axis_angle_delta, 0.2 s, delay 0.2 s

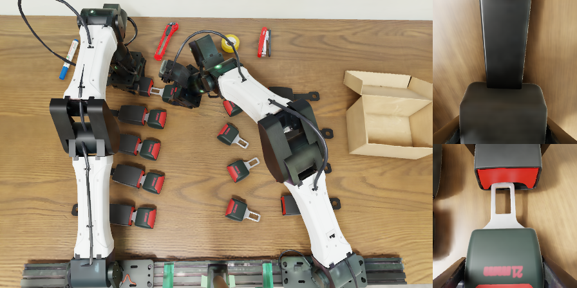R 481 118 19, 13 68 -72, 98 -20 -2, 50. L 507 222 20, -5 -16 -99, 98 -21 -1, 50. Camera 60 28 788, 33 -4 -94, -2 -100 3

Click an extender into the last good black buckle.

right position: 0.5 3.1 0.8; rotation: 0.95 -0.31 0.03 3.5; gripper: 0.8
left position: 0.0 -0.8 0.1; rotation: -0.95 0.14 -0.27 1.5; gripper: 0.7
